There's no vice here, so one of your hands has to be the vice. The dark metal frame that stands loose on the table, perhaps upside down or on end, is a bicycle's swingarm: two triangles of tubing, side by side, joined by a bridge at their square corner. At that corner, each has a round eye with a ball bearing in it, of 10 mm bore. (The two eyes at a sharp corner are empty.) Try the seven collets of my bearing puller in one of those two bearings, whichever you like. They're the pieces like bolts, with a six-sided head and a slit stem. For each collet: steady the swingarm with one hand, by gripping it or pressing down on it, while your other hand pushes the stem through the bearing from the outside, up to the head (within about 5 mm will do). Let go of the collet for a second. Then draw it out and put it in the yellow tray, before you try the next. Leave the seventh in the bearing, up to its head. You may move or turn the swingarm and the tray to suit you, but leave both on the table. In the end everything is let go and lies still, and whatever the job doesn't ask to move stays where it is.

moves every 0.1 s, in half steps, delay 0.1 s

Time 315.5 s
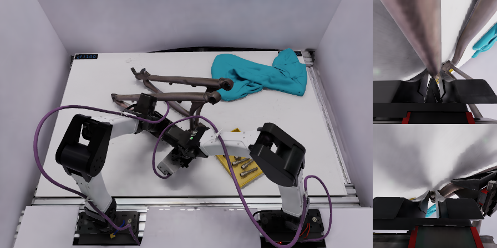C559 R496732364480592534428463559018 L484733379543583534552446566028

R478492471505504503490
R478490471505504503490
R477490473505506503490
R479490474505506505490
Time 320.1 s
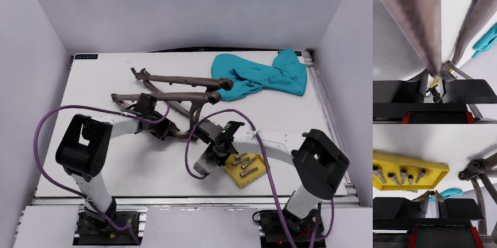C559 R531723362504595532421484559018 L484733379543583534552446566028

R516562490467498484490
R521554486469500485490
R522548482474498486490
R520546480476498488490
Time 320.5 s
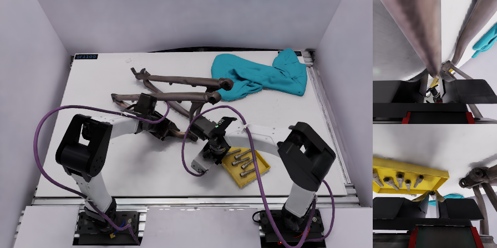C559 R529727364507597525421490561018 L484733379543583534552446566028

R521548478479498489490
R522550480479498489490
R520548482481498488490
R522544482481498490490
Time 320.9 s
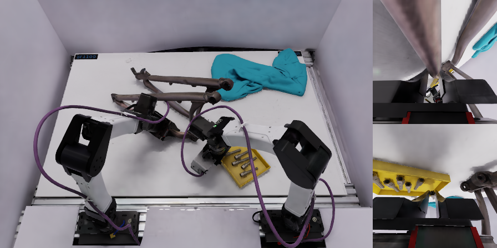C559 R530730363509597522421493561018 L484733379543583534552446566028

R520538482483498490490
R520534482483498492490
R520532482483498492490
R520532480483498492490
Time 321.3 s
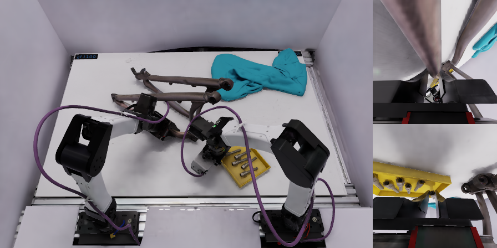C559 R530731363509597521421494561018 L484733379543583534552446566028

R520530482485498491490
R516522483488498493490
R513512486492498494490
R512506489495498495490
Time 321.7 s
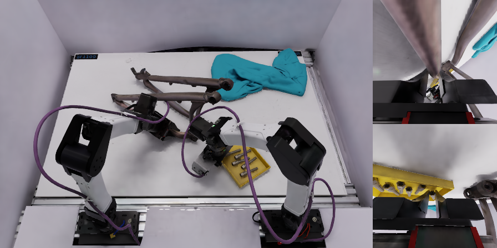C559 R531734363510598517421498561018 L484733379543583534552446566028

R510504491
R508504492
R507502494
R503500497
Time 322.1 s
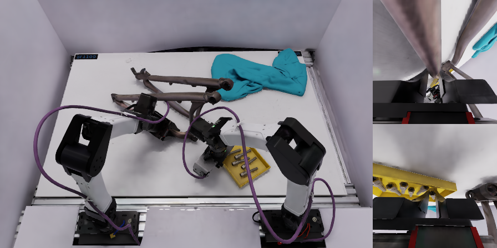C559 R532735362512598515420500560018 L484733379543583534552446566028

hold
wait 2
R500500500500502500514
R500500500500502500511
R500500500500502500510
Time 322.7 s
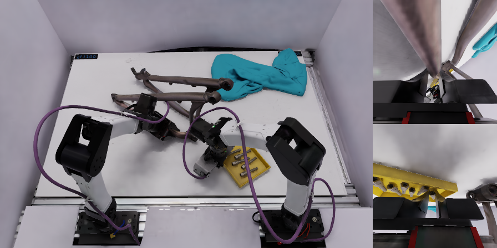C559 R532735361512598515420501560023 L484733379543583534552446566028

hold
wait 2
R500494500
R500488500
R498476500
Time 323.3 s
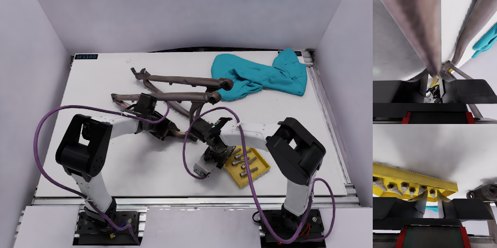C559 R532735361512598515420501560028 L484733379543583534552446566028

R497464503
R499452502505502503514
R500444500507506504514
R517438487513514503511
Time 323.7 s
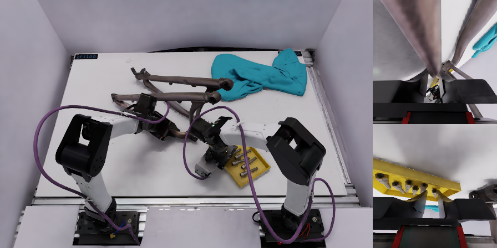C559 R534733360515598513420505560036 L484733379543583534552446566028

R533436477516522500500
R556440469518530499500
R574452458517534496500
R573464461513532495500
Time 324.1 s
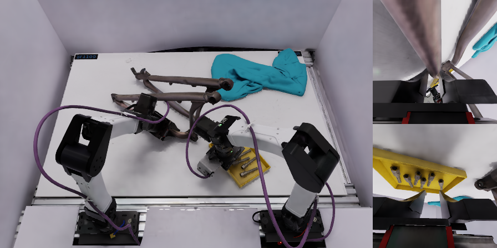C559 R539726357516597516427501568041 L484733379543583534552446566028

R575468469512534497500
R578472474509536502500
R579474478509536502500
R588474490503540505500
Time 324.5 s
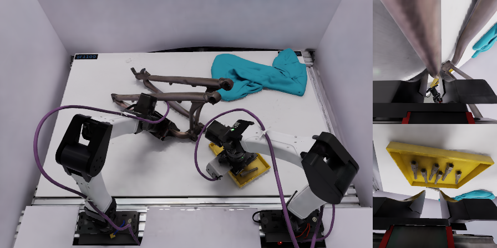C559 R550722350520597516438500579041 L484733379543583534552446566028

R588478498500542508500
R568486501498534509500
R563492511494534510500
R555496523491534513500
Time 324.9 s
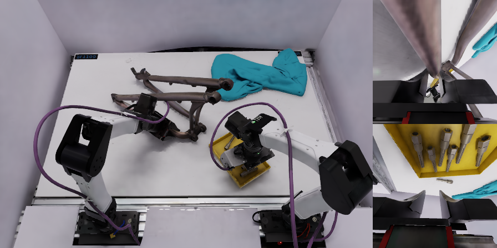C559 R564719351521597512457498590041 L484733379543583534552446566028

R552500549485538514500
R547498571483540515500
R516498564489522515500
R501504568489518515500
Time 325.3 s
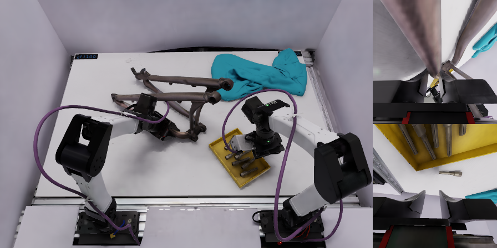C559 R574720357519598500480504598041 L484733379543583534552446566028

R493508568487516516500
R489508569487516516500
R486516566489514515500
R479516549489510513500
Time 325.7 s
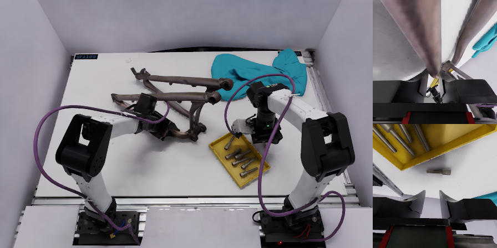C559 R575722367514599492490510599041 L484733379543583534552446566028

R472512544491506513500
R474512542493506512500
R482508527494506510500
R485506520496506509500
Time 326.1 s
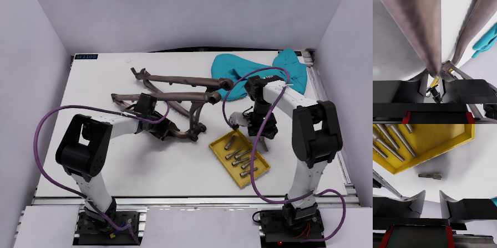C559 R572726373510599486492515599041 L484733379543583534552446566028

R484506517498504507500
R484506517498504507500
R482508519500504506500
R482508519500504508500
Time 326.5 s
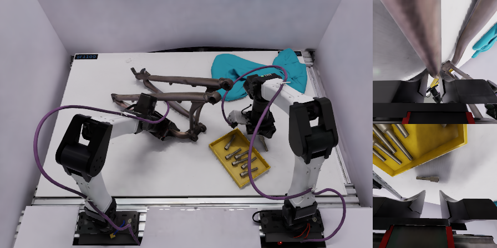C559 R571727375508598483493517598041 L484733379543583534552446566028

R482508519500504508500
R482506519500504508500
R484502519504542499500
R487498516506582492500
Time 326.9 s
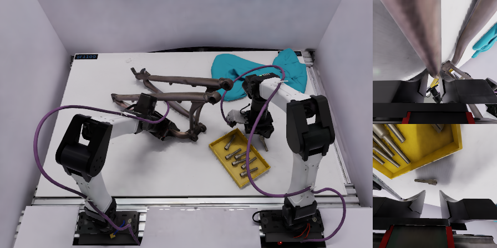C559 R570729376507598482495519598041 L484733379543583534552446566028

R490496511509616485500
R491494506510634481500
R494494501507642480500
R492494502507646480500
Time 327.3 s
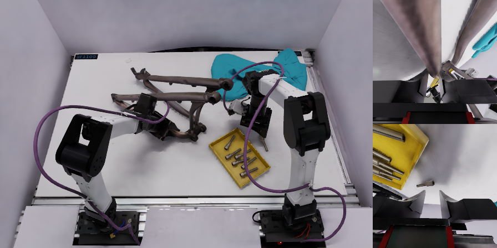C559 R570730377506598482542514590041 L484733379543583534552446566028

R492494502509648477500
R490494502509650477500
R489494505508610483500
R488494509506570490500
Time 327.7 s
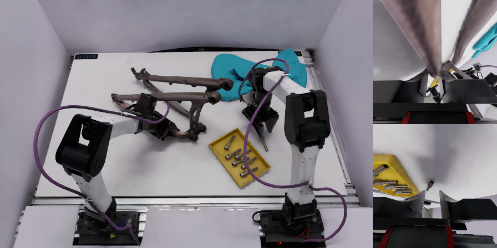C559 R570730376505598481589504545041 L484733379543583534552446566028

R488496511505536495500
R491496513504518499500
R493496512504510499500
R495496512504506501500
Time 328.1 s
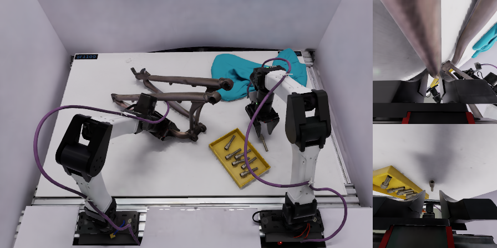C559 R569730376505598481597500525041 L484733379543583534552446566028

R497496511
R498498507
R497500505
hold
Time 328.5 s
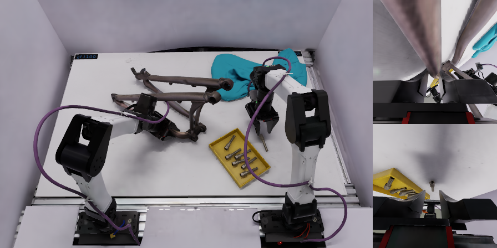C559 R569729377505598482597499523041 L484733379543583534552446566028

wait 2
R500514502
R500524502
R500530502
R502528500
R501528496
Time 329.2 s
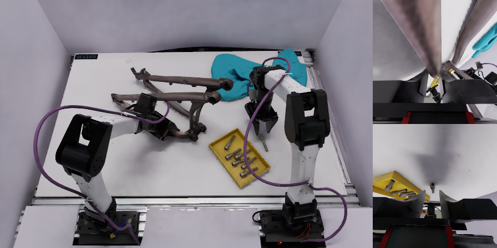C559 R568731378504598483597500522041 L484733379543583534552446566028

R502528493
R502530493
R504530491
R504528491
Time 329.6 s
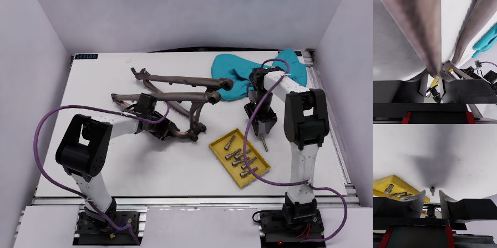C559 R568733378504599484597500522041 L484733379543583534552446566028

R504526491
R502522491
R502518491
R503514489
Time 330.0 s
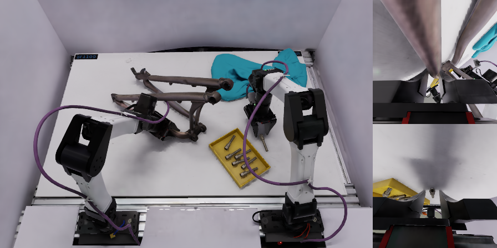C559 R568735379504599484597500522041 L484733379543583534552446566028

R503512489
R503512489
R503512489
R504510491
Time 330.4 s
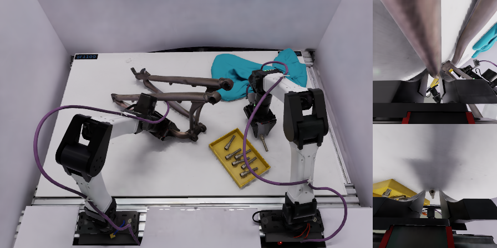C559 R568736378504599483597500522041 L484733379543583534552446566028

R503506495
hold
hold
hold
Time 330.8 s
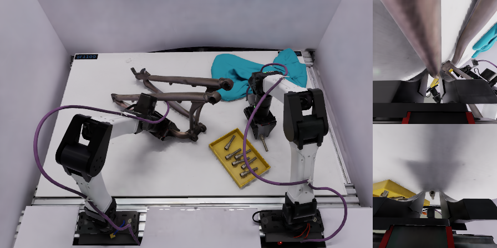C559 R568737377504598483597500522041 L484733379543583534552446566028

hold
hold
R500498500500500500460
R500498500500500500460
R500498500500500500472
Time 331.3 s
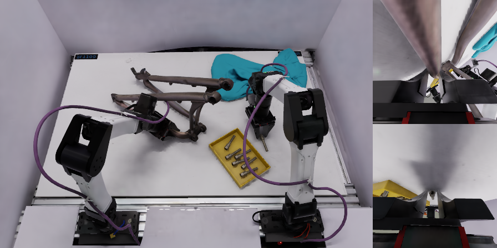C559 R568737377504598483597500522023 L484733379543583534552446566028

R500498500500500500485
R500498500500500500484
R500498500500500500484
R500490500
R500480500
R501466498500496502490
R501452496500492502490
R502436491502476508490
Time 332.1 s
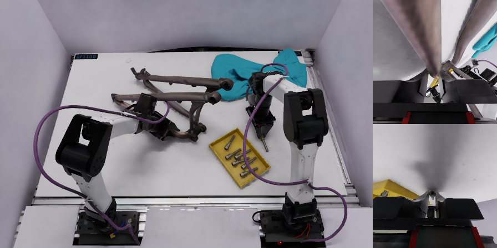C559 R569737377504598482597500523017 L484733379543583534552446566028

R501420489508464515490
R499414490513452519490
R498416486516446521490
R498430476511444520490
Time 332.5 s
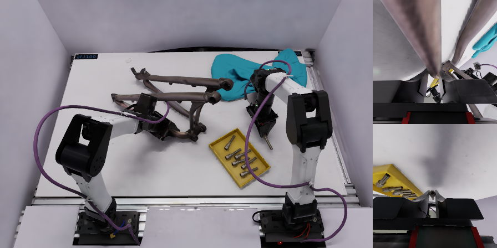C559 R569730376502599485593504537017 L484733379543583534552446566028

R496446468509442518490
R492454467509440518490
R490456468511440518490
R485456473515440517490
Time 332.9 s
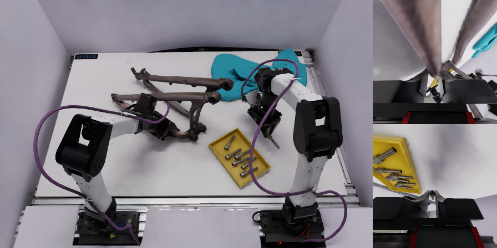C559 R570724371497599488580510559017 L484733379543583534552446566028

R481458474517438518490
R475462473517438516490
R471466474519436518490
R467470475521438517490
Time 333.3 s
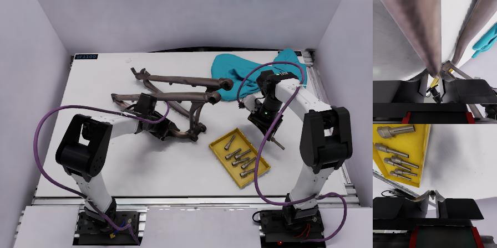C559 R570719366493599491561512578017 L484733379543583534552446566028

R464472474523438517490
R461474475522438515490
R459476475524438514490
R455478476524440514490
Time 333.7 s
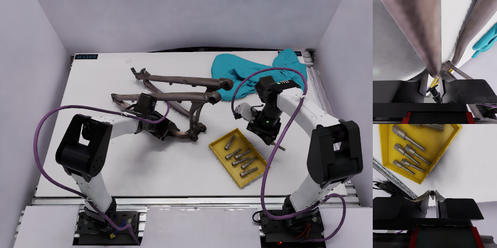C559 R567717360490599495536508593017 L484733379543583534552446566028

R454482473524440512490
R448482474526440512490
R446484473526440512490
R442486474525442510490
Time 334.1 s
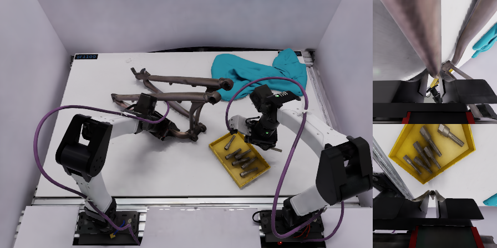C559 R562715354487599499509502600017 L484733379543583534552446566028

R440486476525442510490
R434488478527444508490
R433488480526444506490
R430488483528444503490
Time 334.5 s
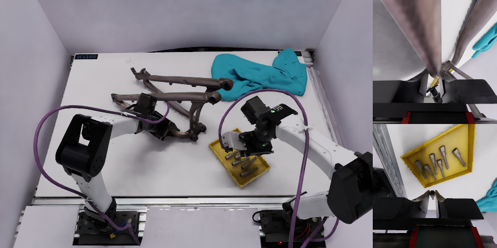C559 R554715348483599503481493598017 L484733379543583534552446566028

R431486489527446501490
R428488494529448501490
R427488496529448499490
R419488500531448498490
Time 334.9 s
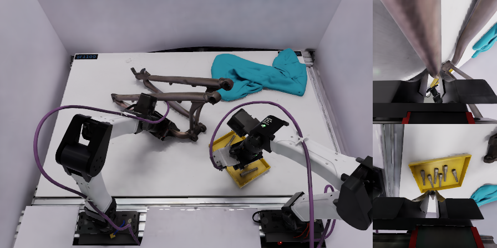C559 R544714343482598507454486588017 L484733379543583534552446566028

R416488503530448496490
R407490509528448495490
R401494515527448493490
R390490524528450495490
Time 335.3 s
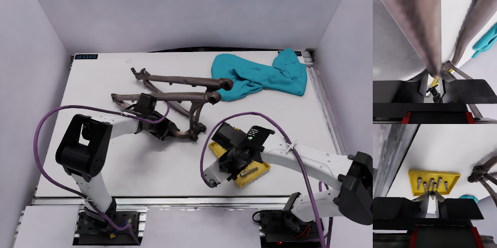C559 R534716340484598509432483571017 L484733379543583534552446566028

R381486528529452499490
R400482530525462502490
R402490529523466502490
R402496529521468501490
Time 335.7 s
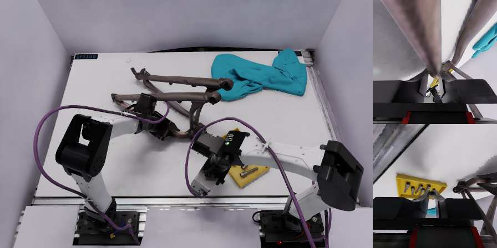C559 R522718341488599512417483553017 L484733379543583534552446566028

R390504530520466499490
R387514535518468499490
R394520537518472499490
R407518538517476502490
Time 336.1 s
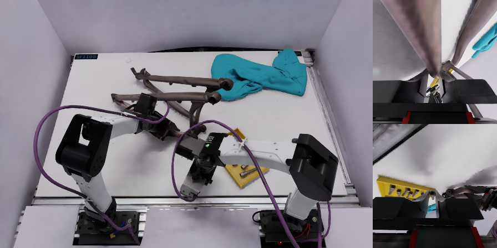C559 R510724343491599514409486539017 L484733379543583534552446566028

R425506531516482504490
R436500533514486507490
R444496533514488507490
R447498534512490507490
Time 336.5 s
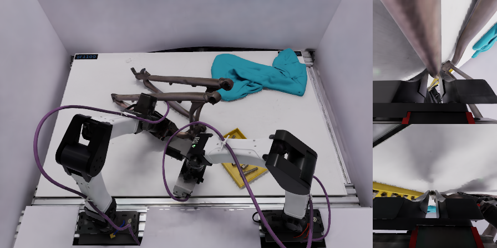C559 R503729346493599515406489532017 L484733379543583534552446566028

R453498535512492507490
R459496533512494507490
R464488528513496509490
R467484531511498510490
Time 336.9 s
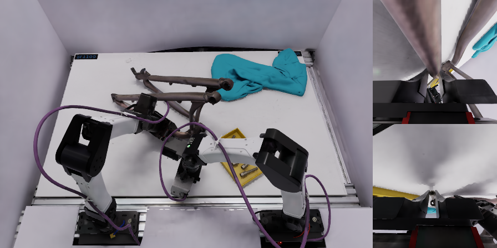C559 R500732348493599515405489528017 L484733379543583534552446566028

R472484534511498510490
R472486536510500508490
R472490536510500508490
R473488532510498508490
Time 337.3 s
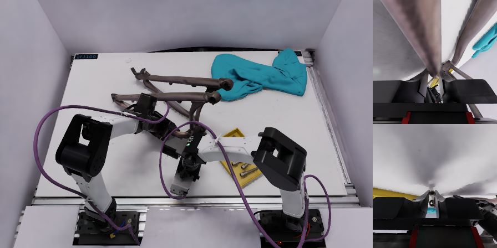C559 R500733350493598516405489528017 L484733379543583534552446566028

R474484527510498508490
R473480523510498508490
R474480521510500508490
R474480521510500508490
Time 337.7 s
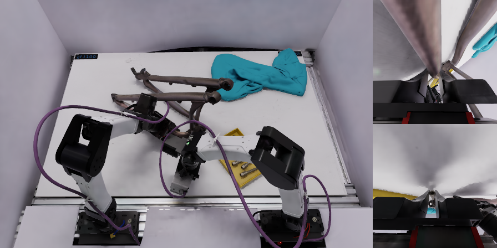C559 R499734351493598516404489527017 L484733379543583534552446566028

R474480521510500508490
R478482518508500508490
R485488512505500505490
R493496506
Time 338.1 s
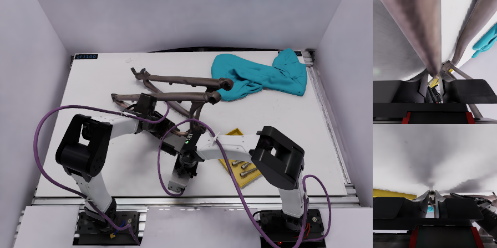C559 R497732353490598519405485527017 L484733379543583534552446566028

hold
hold
hold
hold
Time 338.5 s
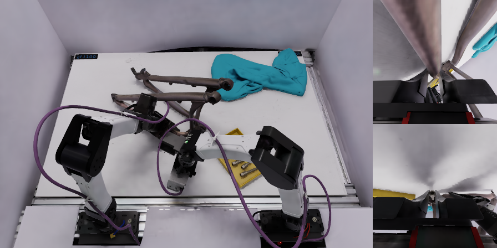C559 R496731354489597520405484526017 L484733379543583534552446566028

R504502499
R504504499
R506504500
R507504502
R509504504
R509506504
R509506504
R511506503
R513506503499500496490
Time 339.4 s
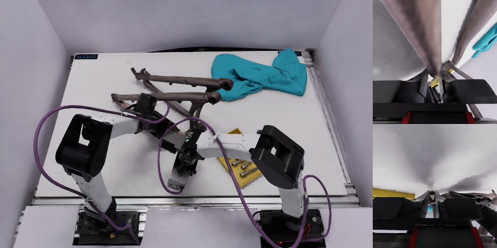C559 R496731356489597520405484527017 L484733379543583534552446566028

R515506502
R516506504
R517506504
R516506506
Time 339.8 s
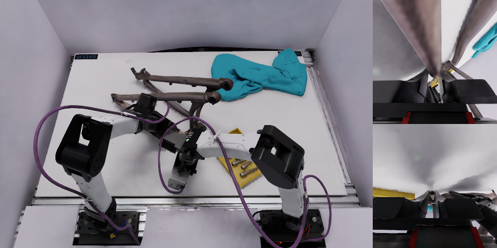C559 R496731356489597520405484526017 L484733379543583534552446566028

R516506506
R516506504
R517506504497506497490
R515506502498510499490
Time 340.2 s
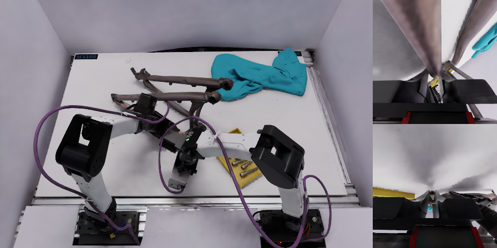C559 R497731356489597520405484526017 L484733380543583534552446566028

R515506502498512500490
R515504500496516501490
R514504498497520503490
R514504498496518501490
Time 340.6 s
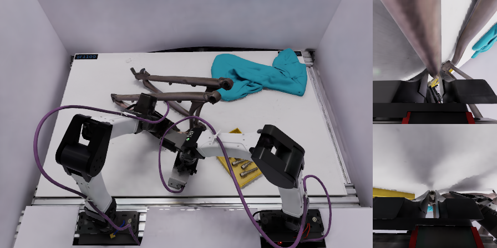C559 R497732356489597520405484527017 L484733380543583535551446567028

R514504498498516500490
R516504498498512499490
R516506498498512499490
R516506498498510499490
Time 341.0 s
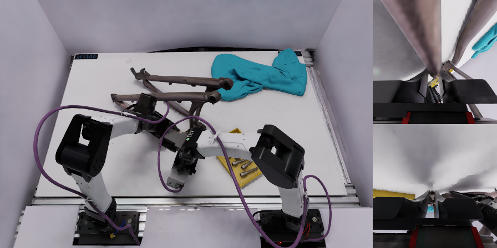C559 R496731356488597520406482530017 L484733380543583535551446567028

R516506498497510497490
R516504498499508496490
R516504498499506496490
R516506498499504494490
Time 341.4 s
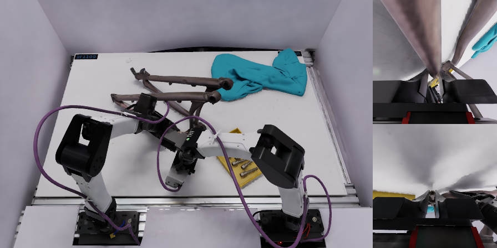C559 R496731356487597520407481532017 L484733380543583535551446567028

R516506498499502494490
R516506498499502494490
R516506498499502494490
R516504498499502494490
R516506496500498492490
R517506494499494490490
R516506492499494490490
R515506492499494490490
R515506494500494492490
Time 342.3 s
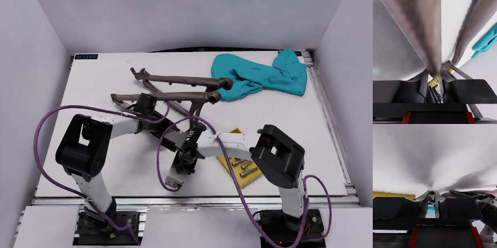C559 R496732356487597520407481533017 L484733380543583535551446567028

R509502496499496494490
R507502496499500496490
R508502498498502499490
R508502498
R506502499
R508502498
R508502498
R506502499
R506502499
R506502499
R506502499
R505502497
R505500497
R505502497
R505502497
R505502497
R503502497500510502490
R501504498501516506490
R496504501503526512490
